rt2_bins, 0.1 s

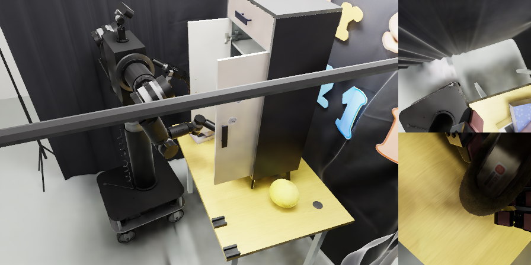R 556 -468 181, 85 14 -51, -18 -83 -53, 60, tips -38 89 158, 6 170 193, -20 179 157, -27 190 123. L 460 292 269, -13 -81 -57, -72 -32 62, 117, tips -34 -92 163, 55 -219 212, 49 -245 186, 47 -261 153. Base. Camera -332 -1677 1475, 36 70 -62, 89 -46 0

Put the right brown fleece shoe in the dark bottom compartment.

0 130 128 128 128 128 128 128 128 128 128 128 128 128 128 128 128 128 128 128 128 128 128 128 128 128 10 128 128 128 128 128 128 128 128 128 128 128 128 128 128 128
